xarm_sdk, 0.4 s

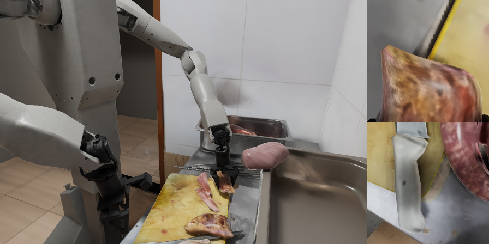R 438 -237 184, 19 18 -97, 67 -74 -1, 89. L 557 211 58, 19 -10 -98, -73 -68 -8, 64. Base. Head 7 63. Camera 834 -573 640, -49 80 -34, 85 53 0
right.set_servo_cartesian([437.7, -237.3, 183.5, -179.7, -15.1, 42.0])
right.set_gripper_position(840)
left.set_servo_cartesian([557.3, 211.4, 58.4, -175.5, -11.8, -47.7])
left.set_gripper_position(603)
base.move(0.0, 0.0, 0.0)
head.move(7.1, 63.2)

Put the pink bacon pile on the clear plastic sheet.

right.set_servo_cartesian([437.5, -237.5, 183.5, -179.7, -15.1, 42.0])
left.set_servo_cartesian([553.6, 206.8, 58.8, -176.5, -11.8, -47.4])
left.set_gripper_position(559)
